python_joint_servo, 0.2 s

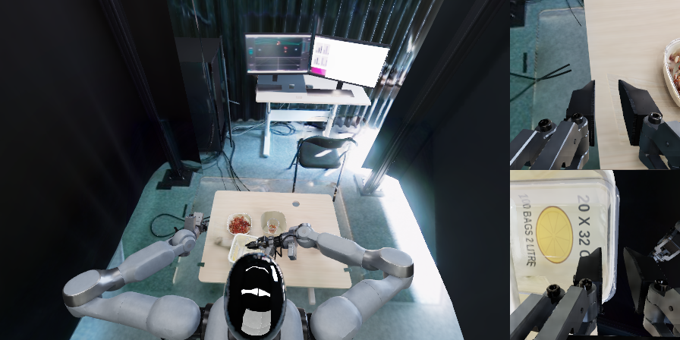R joints 19 34 -76 111 -22 30 -4, 368 51 177, 0 91 -41, 8 41 91, 20. L joints -23 -10 73 -124 -102 18 -40, 515 300 151, 74 -6 -67, -9 -100 -1, 22. Camera -127 -5 1262, 68 3 -73, 5 -100 0
right.servo_j([0.338, 0.588, -1.324, 1.931, -0.392, 0.526, -0.073])
right.gripper.move(0.020)
left.servo_j([-0.397, -0.169, 1.275, -2.162, -1.774, 0.306, -0.705])
left.gripper.move(0.022)

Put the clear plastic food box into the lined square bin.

right.servo_j([0.392, 0.493, -1.315, 1.957, -0.359, 0.610, -0.096])
